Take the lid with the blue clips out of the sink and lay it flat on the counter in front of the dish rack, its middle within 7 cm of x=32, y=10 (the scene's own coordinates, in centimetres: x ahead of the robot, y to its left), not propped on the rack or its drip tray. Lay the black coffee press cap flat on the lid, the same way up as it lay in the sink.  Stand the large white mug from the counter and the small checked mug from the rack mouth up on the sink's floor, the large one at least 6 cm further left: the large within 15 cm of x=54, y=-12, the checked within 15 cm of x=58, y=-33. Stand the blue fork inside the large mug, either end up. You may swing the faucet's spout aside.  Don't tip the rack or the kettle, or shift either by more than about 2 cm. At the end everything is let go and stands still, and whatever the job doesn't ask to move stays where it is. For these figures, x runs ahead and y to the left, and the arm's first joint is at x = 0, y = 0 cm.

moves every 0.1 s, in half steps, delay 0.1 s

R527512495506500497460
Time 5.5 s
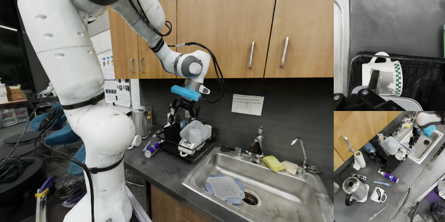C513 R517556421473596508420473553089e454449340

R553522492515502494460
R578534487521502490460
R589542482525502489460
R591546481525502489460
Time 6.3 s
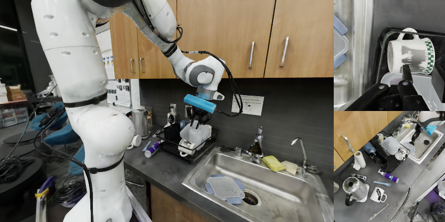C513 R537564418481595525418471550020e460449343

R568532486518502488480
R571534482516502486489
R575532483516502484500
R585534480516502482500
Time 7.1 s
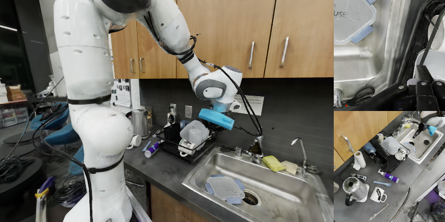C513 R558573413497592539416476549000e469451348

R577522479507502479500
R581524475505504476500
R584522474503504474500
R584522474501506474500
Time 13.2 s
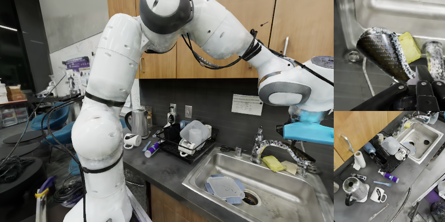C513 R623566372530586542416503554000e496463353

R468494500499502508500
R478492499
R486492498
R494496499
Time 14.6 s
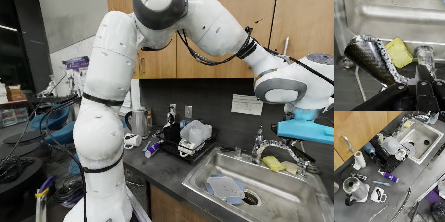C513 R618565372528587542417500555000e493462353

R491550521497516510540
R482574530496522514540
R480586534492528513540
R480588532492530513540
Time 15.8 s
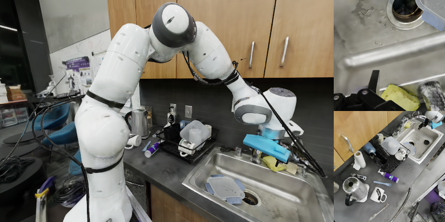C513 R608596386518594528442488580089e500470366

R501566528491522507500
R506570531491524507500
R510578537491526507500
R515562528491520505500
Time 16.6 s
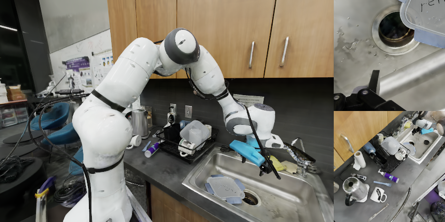C513 R604615396512598518460488591089e504481377

R522568533489518505500
R524572535489520507500
R525578541487522509500
R522564533489516507500
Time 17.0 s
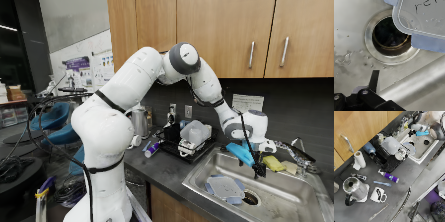C513 R605626403509599511471492595089e507491385

R522568537489516507500
R522568539491516509500
R520566539491516511500
R520562535491516509500
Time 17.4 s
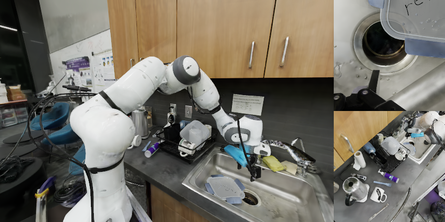C513 R606634408506600507478495597089e508500389

R520546522493510505500
R518540518493508505500
R514534516493508505500
R512530516495508505500
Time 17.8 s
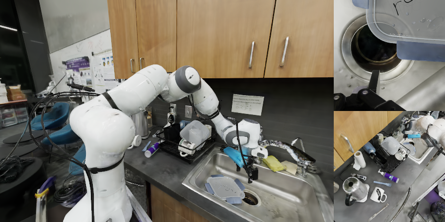C513 R607640412504600503483497599089e510508392

R510528515495508505500
R509528513495506505500
R509526511496506504500
R509524511496506504500
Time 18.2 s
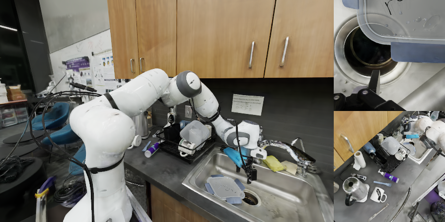C513 R608644414502600501487499599089e510513393

R507524511496506504500
R507520509498504504500
R505516505
R504512500
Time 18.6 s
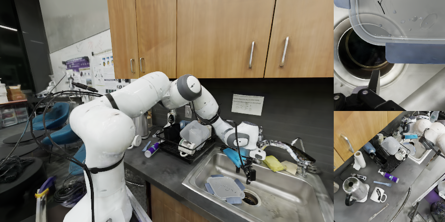C513 R608646416501600501489500599089e511516393

R504508498
R504506498
R502504498
R502504498
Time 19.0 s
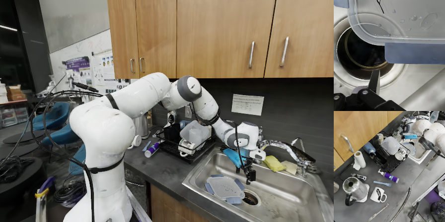C513 R608647416501600500489500599089e511517393

R502504498
R502504500
hold
hold
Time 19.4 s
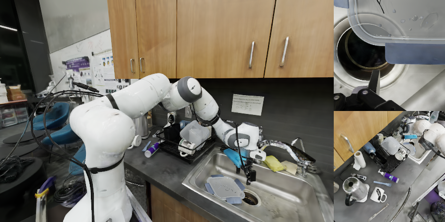C513 R608647416500600500489500599089e511518393

hold
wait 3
R498518502
R498536504500502502500
R498550504
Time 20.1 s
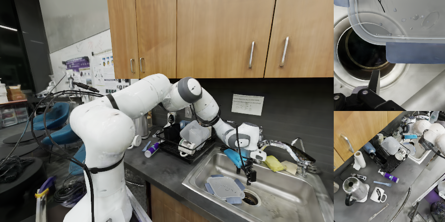C513 R609648416500600500490500599089e512519393

R499558506
R501558506
R503554506
R497542506
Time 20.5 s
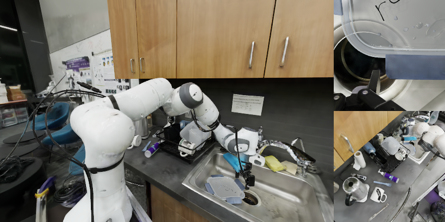C513 R607656415498600499490501600089e513525393

R491530505
R489516507
R489508507503502494500
R493504505503502492500
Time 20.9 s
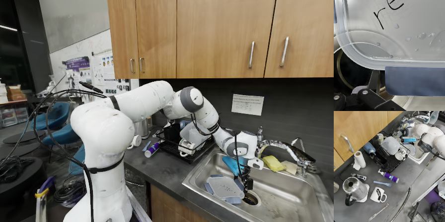C513 R605660416497600499490501599089e513527393

R496502502503502492500
R496502500503502494500
R494500499
R494500499
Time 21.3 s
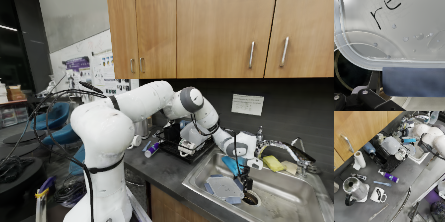C513 R605660416497600499490501599089e513527393

R494500499
R494498501502500496460
R494494501502500498460
R494492503502500498460
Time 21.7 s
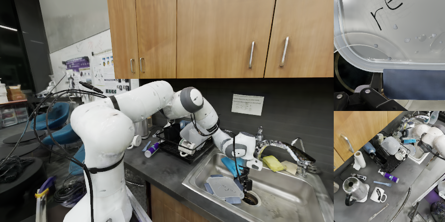C513 R605661416499600499491501600083e513527393

R494498497500500500460
R496498500500498500460
R498496502500498500460
R498496502
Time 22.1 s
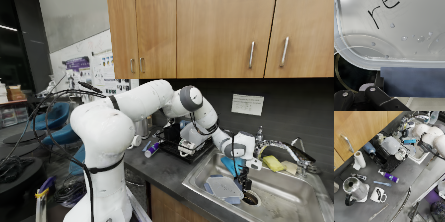C513 R605661416500600499491501600079e512526393

R498496502
hold
hold
R502476496
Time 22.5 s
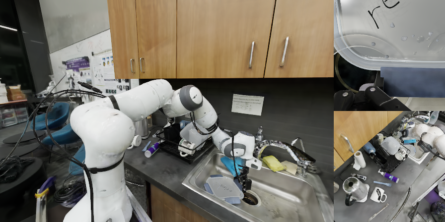C513 R605660416500600500491500600079e512525393

R505454491
R508430485
R509412479
R505430478
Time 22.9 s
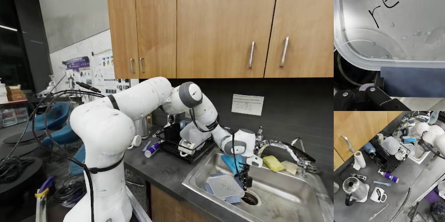C513 R606653416502600501491500600079e512521393

R498456482
R494480483497500506490
R496494485495498505490
R497498488496498504490
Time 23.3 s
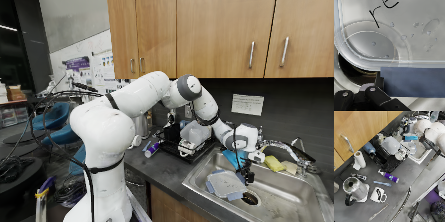C513 R606648415501600501491499600079e511515393

R501498490
R503496490
R505496493
R505496495
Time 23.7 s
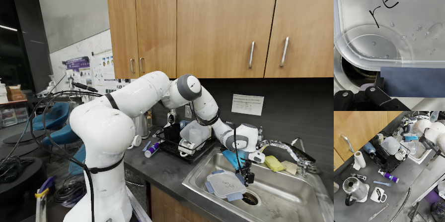C513 R605648414500600500491500600079e511515393

R504498500
R504498502
R504500504
R504500504
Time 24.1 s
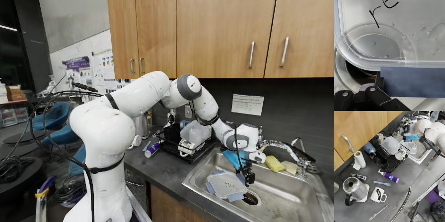C513 R606647413500600500490500599079e511515393

R504500502
R504502502
R504502502
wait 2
R502504498
R502504498
R497478490500496500490
R492450479500488500490
R482410466500480500490
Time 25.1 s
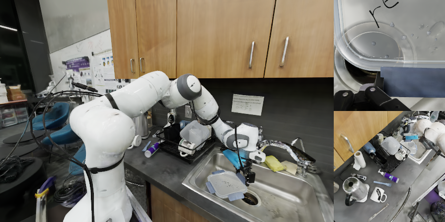C513 R607646413501600499489501599079e510513393

R469374456502470502490
R454350448504466504490
R442338447504462504490
R430338445504460504490
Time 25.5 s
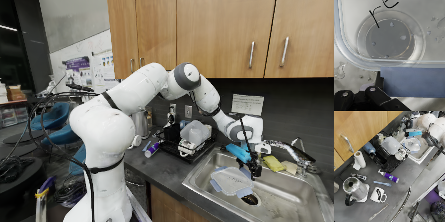C513 R608628406501600498475502597079e507500390

R420342448504458504490
R403352452504452504490
R390360457504448504490
R369382468506444503490
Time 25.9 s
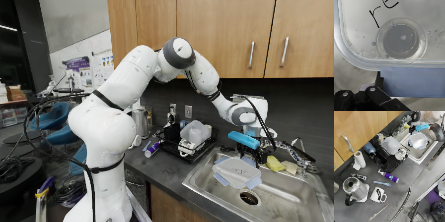C513 R603608399501600497459503591079e501483384

R353398479506442503490
R350430490506446503490
R357452499508450501490
R371468505508454499490
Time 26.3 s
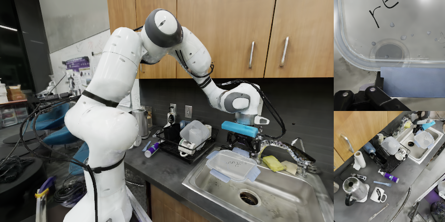C513 R586594396498600496437502578079e489467375

R380484508509456495490
R386492511509458495490
R387496515509458495490
R414496514509468493490
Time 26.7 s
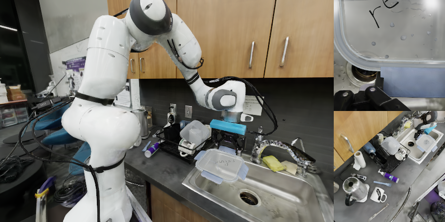C513 R568592396497600496422500562079e479459367

R416496516511468493490
R413500518511468493490
R403502521511464493490
R421500521511470495490
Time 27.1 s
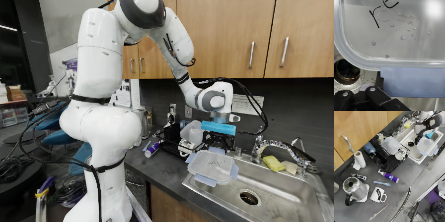C513 R556594397497600495414500551079e475455361

R417500524513470495490
R415500524513468495490
R404502525511464493490
R421498523511470493490
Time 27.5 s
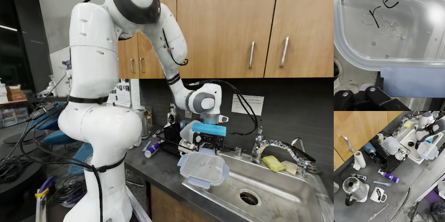C513 R546595399497600495409500541079e471453357

R416498526513470495490
R412498528513470495490
R404502529513466495490
R420500527513472495490
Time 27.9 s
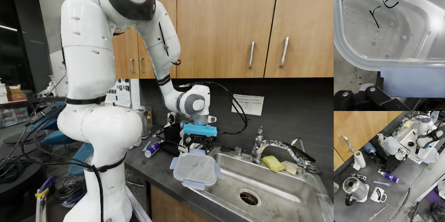C513 R534596401498600494404500528079e468451352

R418502529512470497490
R416502530512466497490
R411504534512464497490
R405508537512458497490
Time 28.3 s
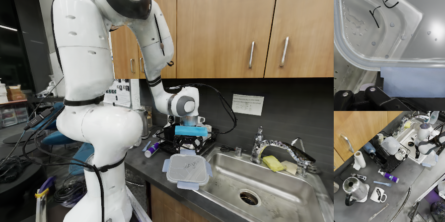C513 R521599404498600494401499512079e465450349

R403512539512454497490
R415510534512458497490
R417512537512456497490
R417514541512452497490
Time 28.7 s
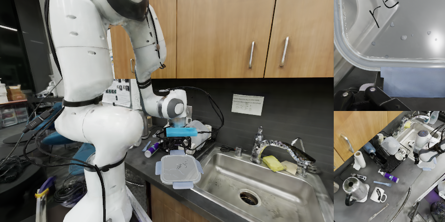C513 R510601407499600495400498495079e464450349

R435510535512460499490
R437516539512456499490
R436522545510452499490
R431530552510448501490
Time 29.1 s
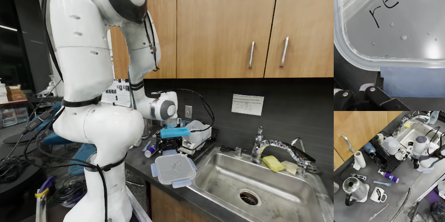C513 R499604412500600496404499471079e462450352

R429538556508444501490
R433544557508444501490
R437546557508442499490
R454558551508454499490
